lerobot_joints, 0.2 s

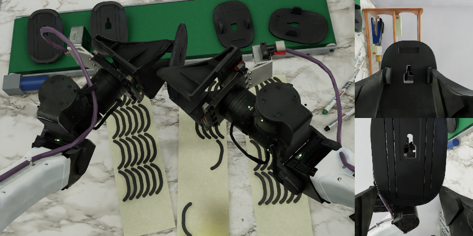R joints 45 93 49 41 -4 85, 317 73 236, 66 75 -5, 3 -9 -100, 87. L joints -16 85 34 54 23 -93, 373 96 233, 77 -63 4, -2 3 100, 65. Camera 4 0 852, 38 10 -92, 4 -99 -9
{"right_j1.pos": 45.3, "right_j2.pos": 92.8, "right_j3.pos": 48.5, "right_j4.pos": 40.7, "right_j5.pos": -3.7, "right_j6.pos": 84.8, "right_grip.pos": 99, "left_j1.pos": -16.2, "left_j2.pos": 85.4, "left_j3.pos": 34.2, "left_j4.pos": 54.5, "left_j5.pos": 22.8, "left_j6.pos": -92.6, "left_grip.pos": 74}

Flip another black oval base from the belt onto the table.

{"right_j1.pos": 45.4, "right_j2.pos": 92.7, "right_j3.pos": 48.3, "right_j4.pos": 40.9, "right_j5.pos": -3.6, "right_j6.pos": 84.8, "right_grip.pos": 69, "left_j1.pos": -16.2, "left_j2.pos": 85.4, "left_j3.pos": 34.3, "left_j4.pos": 54.4, "left_j5.pos": 22.4, "left_j6.pos": -92.5, "left_grip.pos": 58}
